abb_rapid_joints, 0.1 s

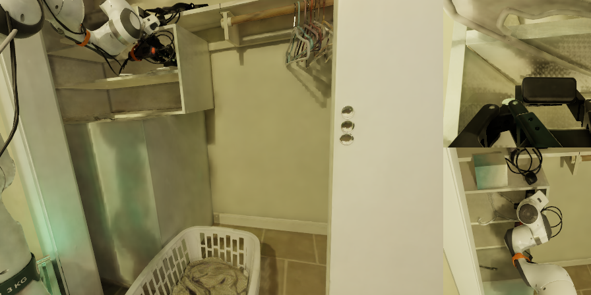R joints -14 4 42 -90 -24 148 26, 685 321 1046, 82 24 -52, -28 96 1, 50. Camera 79 -605 859, 68 70 -22, 71 -70 -8
MoveAbsJ [-13.7,3.9,42.0,-90.5,-24.2,148.2,25.7], vmax, fine, tool0;
g_MoveTo 50.3;

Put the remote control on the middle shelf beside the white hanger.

MoveAbsJ [-11.0,8.7,42.5,-85.3,-29.4,145.0,28.0], vmax, fine, tool0;
g_MoveTo 9.8;
